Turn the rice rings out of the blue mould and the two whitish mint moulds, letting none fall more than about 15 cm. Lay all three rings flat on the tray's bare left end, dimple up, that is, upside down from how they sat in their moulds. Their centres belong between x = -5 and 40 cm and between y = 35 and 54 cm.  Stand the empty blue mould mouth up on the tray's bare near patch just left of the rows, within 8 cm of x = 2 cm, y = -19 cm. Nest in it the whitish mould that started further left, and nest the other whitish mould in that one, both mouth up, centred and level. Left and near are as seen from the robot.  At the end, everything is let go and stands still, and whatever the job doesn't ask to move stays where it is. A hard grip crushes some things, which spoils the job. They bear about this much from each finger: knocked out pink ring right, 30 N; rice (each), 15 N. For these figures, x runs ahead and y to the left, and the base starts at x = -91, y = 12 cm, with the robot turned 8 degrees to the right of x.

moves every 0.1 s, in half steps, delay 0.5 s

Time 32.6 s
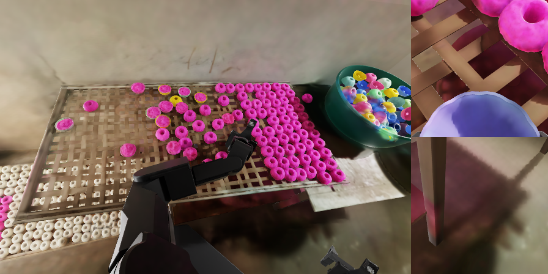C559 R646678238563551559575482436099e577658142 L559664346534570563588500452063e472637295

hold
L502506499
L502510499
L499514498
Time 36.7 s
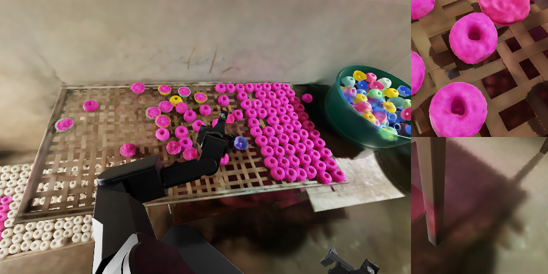C559 R646678238563551559575482436099e577658142 L526651344520571568596500472083e448630291

L370474501507476499500
L372478499506476501500
L375480497503476500500
L377482496503476500500
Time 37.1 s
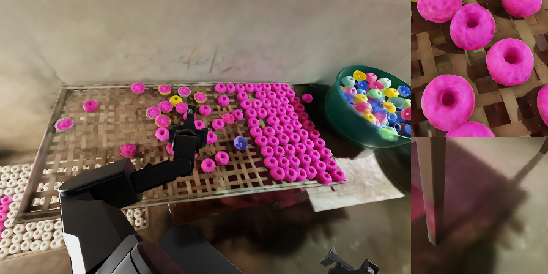C559 R646678238563551559575482436099e577658142 L502648345507569572599501490083e433625284

L381486495503474500500
L383496491502472499500
L384502492500474500500
L384502492500474500500
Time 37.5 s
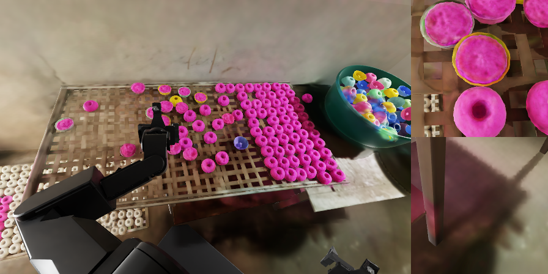C559 R646678238563551559575482436099e577658142 L472646345492568573599500511083e418619270

L388500494500474500500
L390502493499474498500
L395504494497476500500
L395504494498476501500
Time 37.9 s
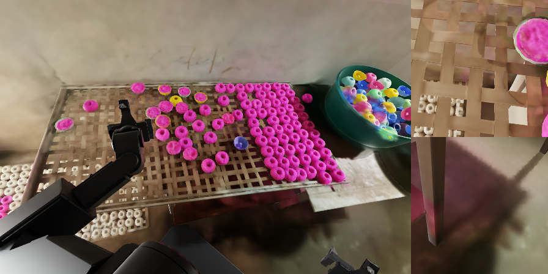C559 R646678238563551559575482436099e577658142 L449644344480567572596500527083e411617257

L401506497499480498500
L401506497499480498500
L402508499497482500500
L408510504497484500500
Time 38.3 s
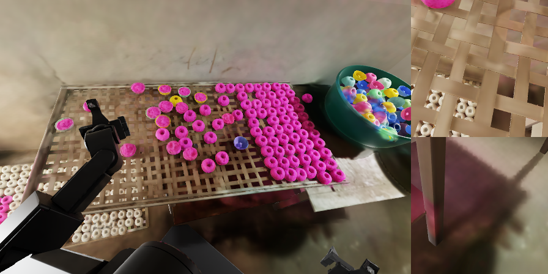C559 R646678238563551559575482436099e577658142 L427645342469567567590499543083e408617247

L412514511497488500500
L421518519498492497500
L440522527498494497500
L463522537
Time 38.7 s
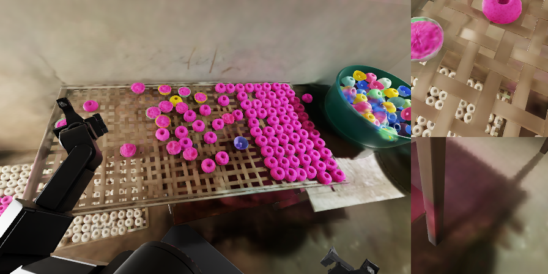C559 R646678238563551559575482436099e577658142 L408646342461568562584499554083e407617242

L490508533
L503500520
L509496511
L510494513
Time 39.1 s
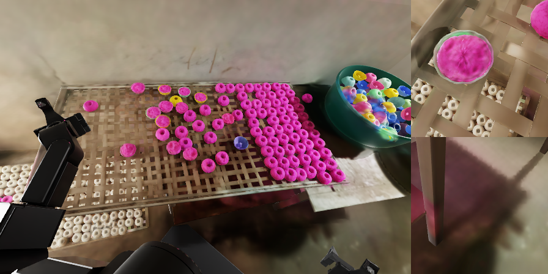C559 R646678238563551559575482436099e577658142 L392651343458570558581500559083e407616241

L510494513
L510494513
L509494511
L505496506
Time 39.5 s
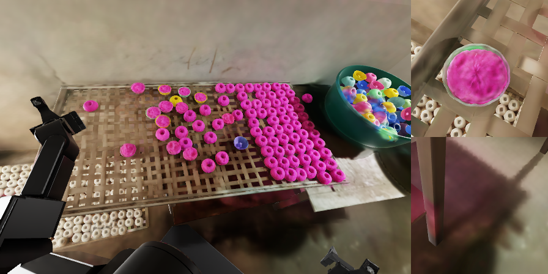C559 R646678238563551559575482436099e577658142 L388653346457570557579500561083e408617244

L502498503
hold
hold
hold
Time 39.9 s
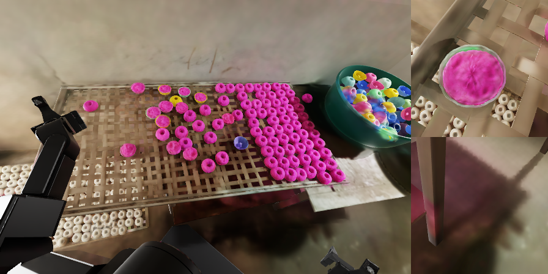C559 R646678238563551559575482436099e577658142 L389653347457570557580500560083e408617245

hold
L485514510
L470530516
L458546521
L453552522
L462546520494496499500
L468536515496496501500
L478526515
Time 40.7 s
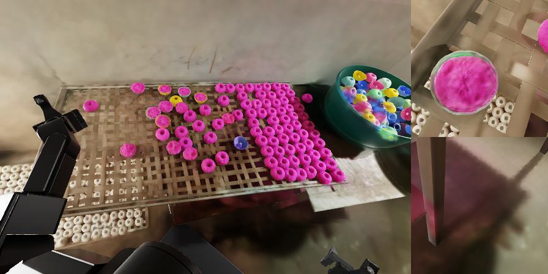C559 R646678238563551559575482436099e577658142 L388654350458569559581499559083e408617246

L483526511
L485520510
L487518510
L491510505
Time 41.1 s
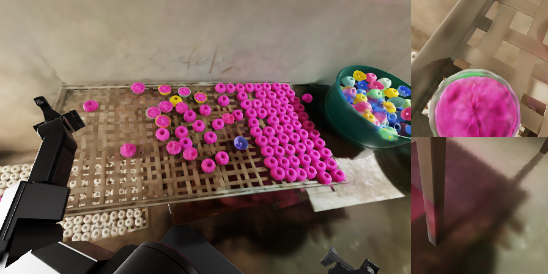C559 R646678238563551559575482436099e577658142 L381662355458570558581499559083e410618252

L497504500
hold
hold
hold
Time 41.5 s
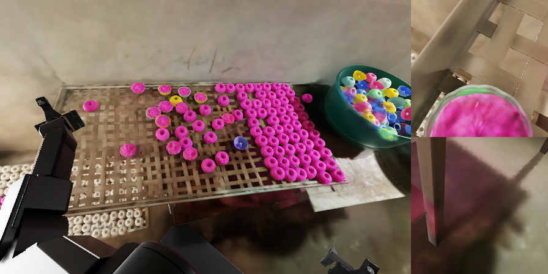C559 R646678238563551559575482436099e577658142 L379666357458570558580500560083e411618255

L498496497
L495494497
L496492498
L496494498
L496494498500500500495
L496494498500500500495
L496494498500500500494
L496494498500500500494
L496494498500500500494
L499494498500500500494
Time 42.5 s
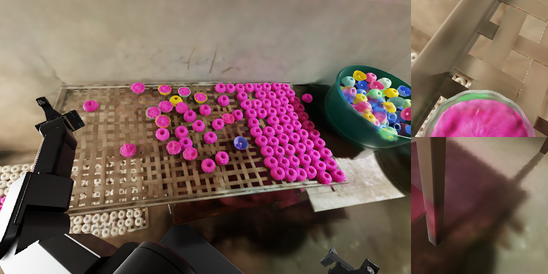C559 R646678238563551559575482436099e577658142 L378667358458570557580500560083e412618257

L500496500502500499494
L500498500502500499494
L500500500500500500494
hold
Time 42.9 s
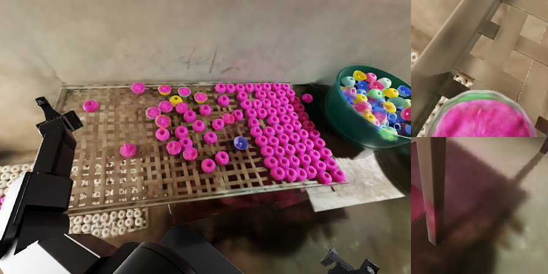C559 R646678238563551559575482436099e577658142 L378667358458570557580500560073e411618257

hold
hold
hold
hold
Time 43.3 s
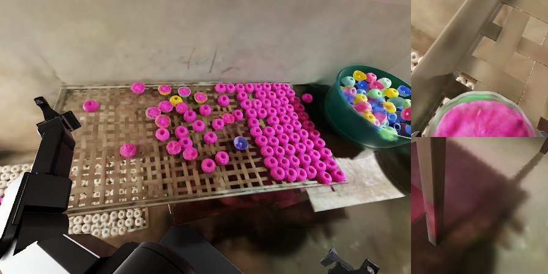C559 R646678238563551559575482436099e577658142 L377666358458571557580499560064e411618256

hold
hold
hold
L502500499500500500495
L503500500500500500495
L500500500500500500495
L501498502500500500506
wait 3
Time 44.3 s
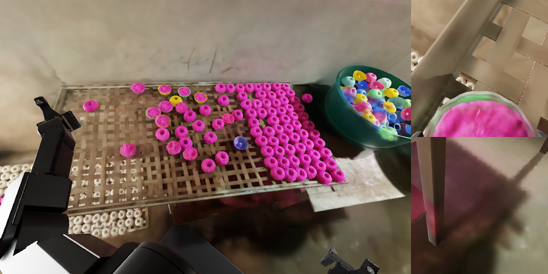C559 R646678238563551559575482436099e577658142 L377666358458571557580499560062e411618256

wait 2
L508476488
L517456476
L527428479499508506500
L532418485496514508500
L528432506483536524500
L520450522472554535500
L510464528464560541500
L503482523461558544500
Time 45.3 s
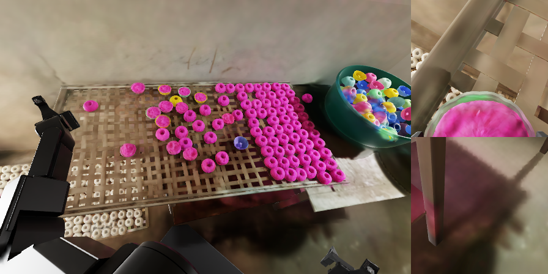C559 R646678238563551559575482436099e577658142 L379663355458572555579500561062e410617254

L492496512458558544500
L487500510458560544500
L486496514460562547500
L491496517462564545500
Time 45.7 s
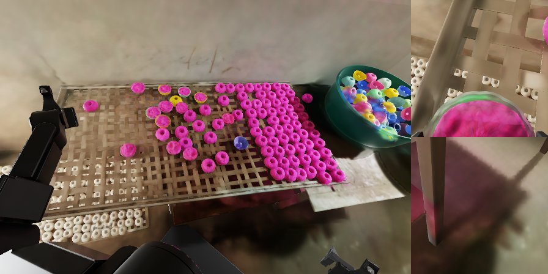C559 R646678238563551559575482436099e577658142 L385652355462573556591522534062e404605252

L494498518463564547500
L492502516463564547500
L494506515462564545500
L495504517462566545500
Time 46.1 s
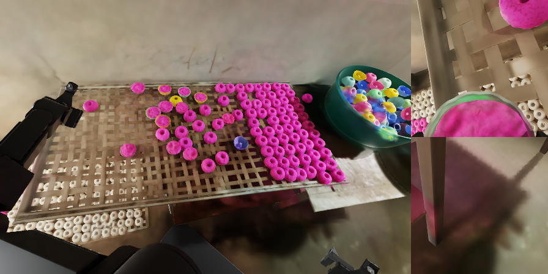C559 R646678238563551559575482436099e577658142 L387651359465577553584551481062e401587261

L497504515465566546500
L498506517466566545500
L501510514467566542500
L502508516468566543500e527494537
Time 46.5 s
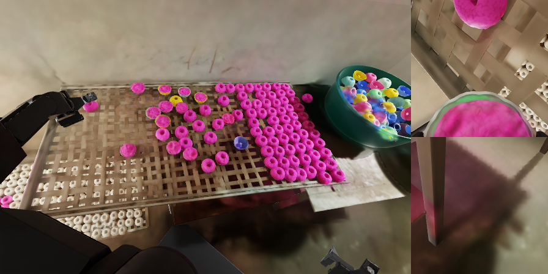C559 R646678238563551559575482436099e577658142 L389651363465579551541561433062e405573272

L503516513472560542500e523500533
L510524513480554539500
L512524511485550545500
L513526507488546546500
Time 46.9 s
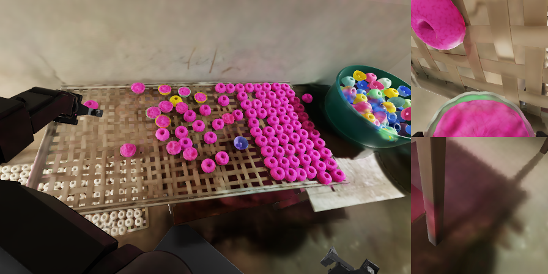C559 R646678238563551559575482436099e577658142 L390654366465580549481545413062e411567283

L512522498501530540500
L506510495517512535500
L511506491523504525500
L513502494520504522500
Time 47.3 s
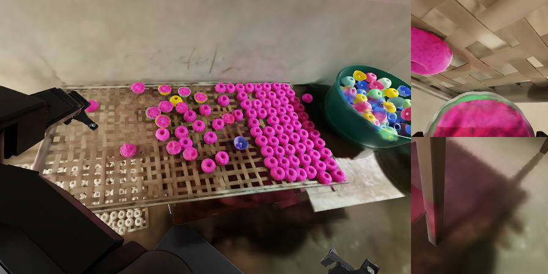C559 R646678238563551559575482436099e577658142 L388656368461577551440520423062e415566289

L513500494516504518500e545498541
L509498495515504516500e550500544
L511494504507506512500
L510504500
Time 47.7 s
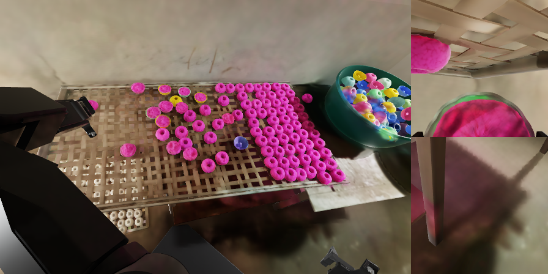C559 R646678238563551559575482436099e577658142 L388657370448557564423502436062e422566297

L499506493
L498504491
L499504493
L501504494
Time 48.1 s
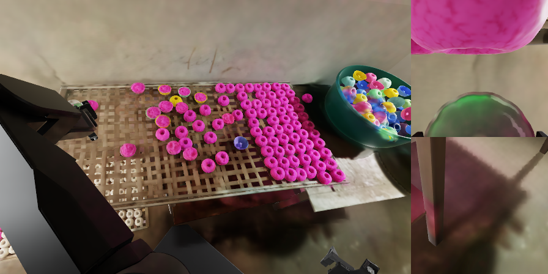C559 R646678238563551559575482436099e577658142 L389656370443540572422501438062e429566303

L502504496
hold
hold
hold
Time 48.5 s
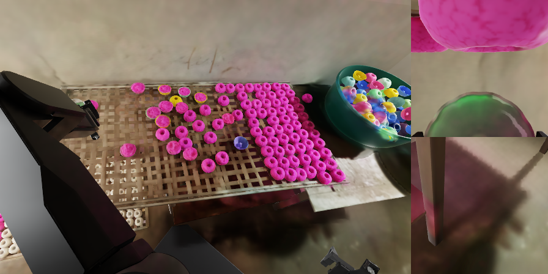C559 R646678238563551559575482436099e577658142 L390656371444540572421500438062e431566304

hold
hold
hold
hold
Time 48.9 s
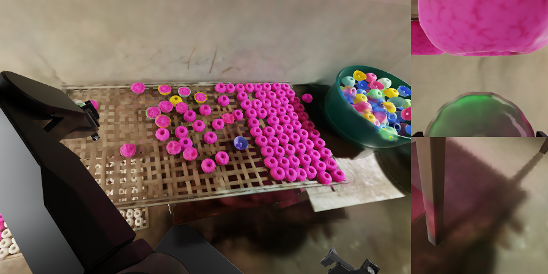C559 R646678238563551559575482436099e577658142 L390656370444540572421500438062e431566304

L509478498496498488500
L519456495491498476500
L554442490509484447500e344552320
L575446476519474428500e396558358
L609448495525486439500
L625450506530486441500
L621462499530484444500
L609472486527480443500
L607476487527480443500
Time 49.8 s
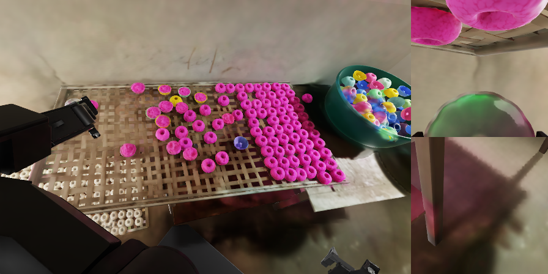C559 R646678238563551559575482436099e577658142 L394651366448554566426510433062e410571283

L608474489525480445500
L610478488522480444500
L610482485520480444500e533620474
L612492481517480444500e547624479
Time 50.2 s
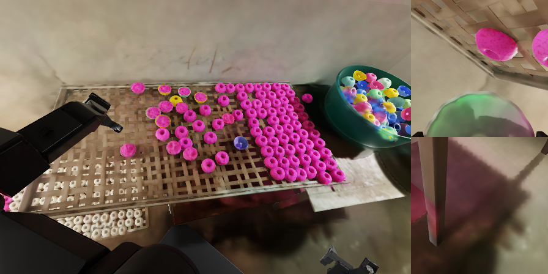C559 R646678239562551559575482436099e577658143 L411645363460560569444543429062e403580270

L615492481515480445500
L616492480513482449500
L619490480510482449500
L620494475508484448500
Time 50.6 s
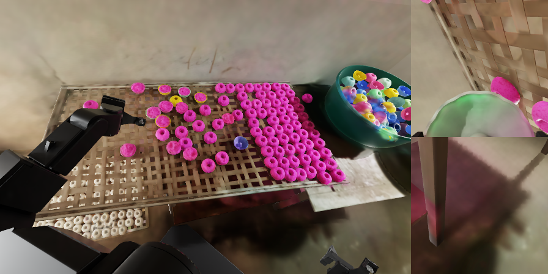C559 R646678239562551559575482436099e577658143 L434642359473563573483571432062e405601262

L619492473506486449500
L617494467503486452500
L612494465504486453500
L612492465503486455500
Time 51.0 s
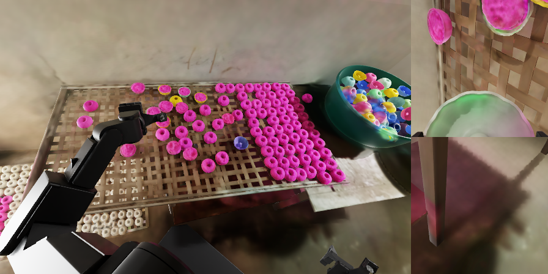C559 R646678239562551559575482436099e577658143 L455641354485565575521576438062e416623258

L608494463499486457500
L608492466499486457500e597554487
L604494467498486458500e596546483
L604496467496490465500
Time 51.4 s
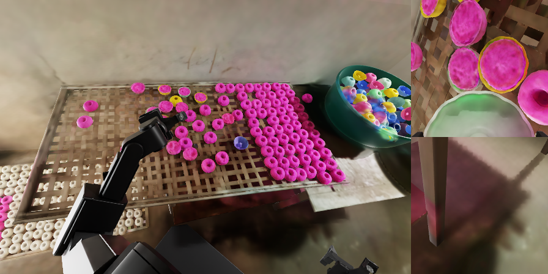C559 R646678239562551559575482436099e577658143 L476642348497566575552565445062e432641257

L605496468494490464500
L606494473496492465500
L601498477494492469500
L603500483492494473500
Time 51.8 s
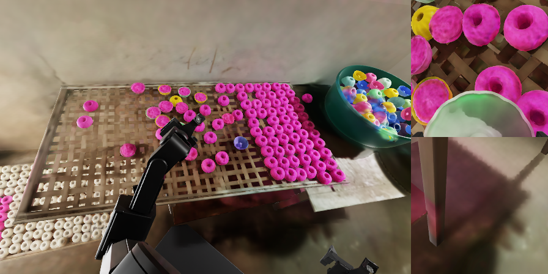C559 R646678239562551559575482436099e577658143 L494642341508567574573546450062e449653253

L605502488490496475500
L606510498490500480500
L603518505488502484500
L591530510487504493500e543492525
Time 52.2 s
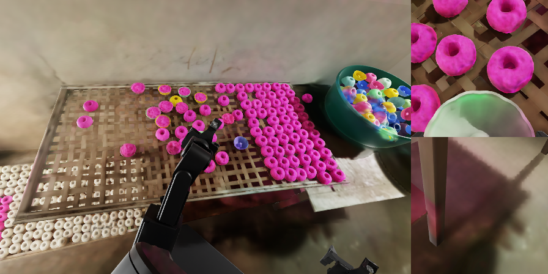C559 R646678239562551559575482436099e577658143 L516644334519567572586523455062e471661248

L580542514488506497500e523492530
L555552515491506505500
L535554516492502503500
L524552511e489498511
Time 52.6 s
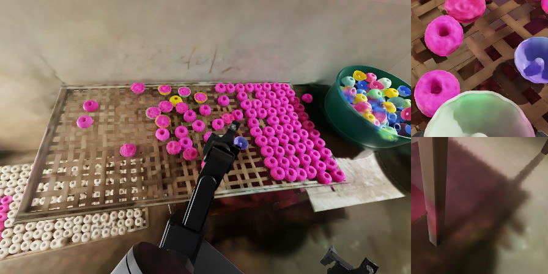C559 R646678239562551559575482436099e577658143 L535644331529566569590506456062e489663246

L516554508e479498509
L507540505497502505500
L494530502495500507500
L498514501
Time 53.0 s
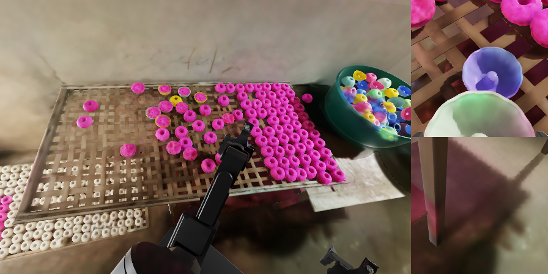C559 R646678239562551559575482436099e577658143 L549650333534569564588500453062e494662249

L500510503
L498510504
L498510504
L498506504
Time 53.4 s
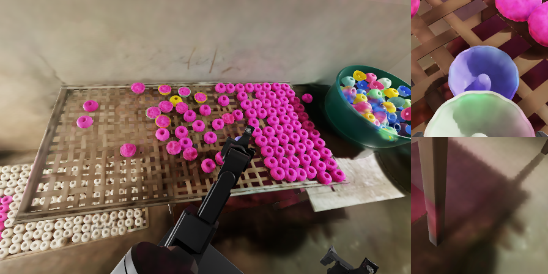C559 R646678239562551559575482436099e577658143 L552656334535569563588499453062e492662249

hold
hold
hold
hold
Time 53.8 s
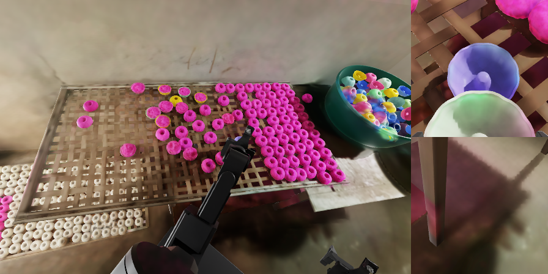C559 R646678239562551559575482436099e577658143 L552657334534570563588499453062e492662249

hold
L514500517
L526500536
L536500553
L539498559
L527512547e507484551
L517522535e495488539
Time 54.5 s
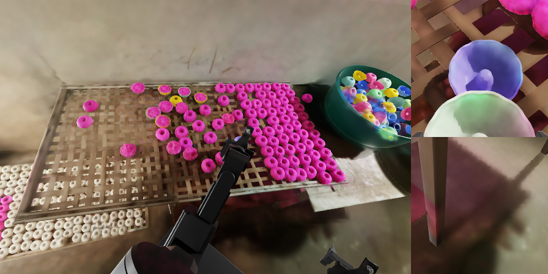C559 R646678239562551559575482436099e577658143 L552658334533571562588500453062e492662251

L506518518
L505506503
L508492501
L508490501
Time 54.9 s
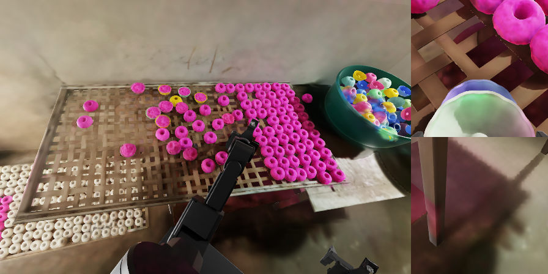C559 R646678239562551559575482436099e577658143 L558659343534570562588499453062e496660257

L507490499
L507490499
L507492499
L503492500
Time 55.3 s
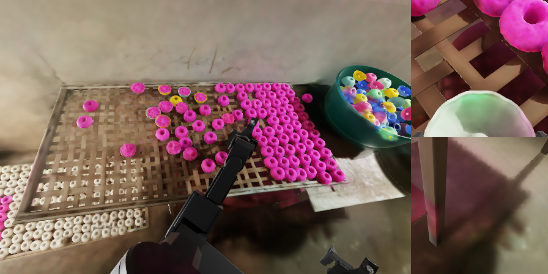C559 R646678238562551559575482436099e577658143 L559662346533571562588501453062e495658261

L503496500
L502496499
hold
hold
L500504497
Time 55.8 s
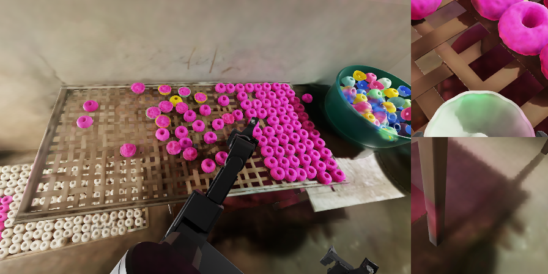C559 R646678238562551559575482436099e577658143 L559661346533571562588500453062e496658262

L502508496
L501514494
L499516493
L498520494
L497522492e483500501
L497526490e481500502
L491526495
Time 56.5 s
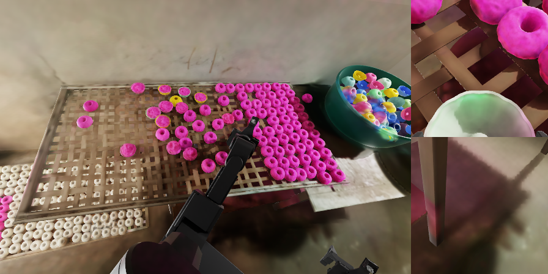C559 R646678238562551559575482436099e577658143 L560661347534570563588500453062e496658262

L486526501
L487526500
L487524500
L486520498
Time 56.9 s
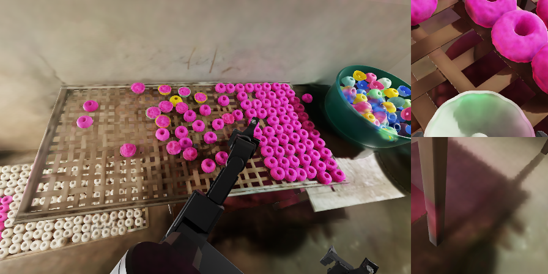C559 R646678238562551559575482436099e577658143 L561661346535569563588498453062e496658262

L486518498
L486516498
L487516500
L490512500
